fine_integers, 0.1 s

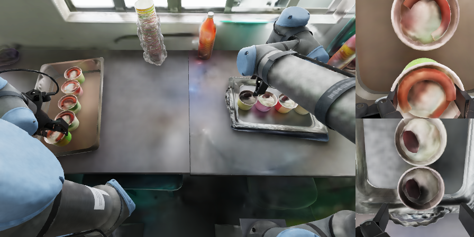R 576 -319 142, 0 0 -100, -100 10 0, 87. L 369 497 88, 0 0 -100, 17 -99 0, 69. Camera 76 -3 748, 49 1 -87, 1 -100 -1
57602,-31943,14157,-21094,23237,-23,8705,36933,49739,8767,31293,2679,39,6930

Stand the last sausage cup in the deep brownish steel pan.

57602,-31957,14157,-21085,23229,-10,8760,36821,49640,7382,31293,2679,39,6883
